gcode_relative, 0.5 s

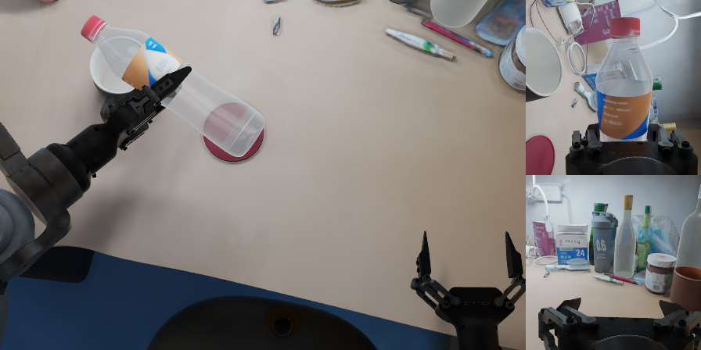R 301 -205 129, 95 15 -27, 16 -99 1, 103. L 425 192 177, 78 -57 -25, 11 -27 96, 59. Camera 163 39 1080, 17 3 -98, 17 -99 0

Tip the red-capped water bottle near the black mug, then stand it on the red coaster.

T2 G91 G1 X0.0 Y0.1 Z0.8 A0.0 B0.0 C0.0 S44.9
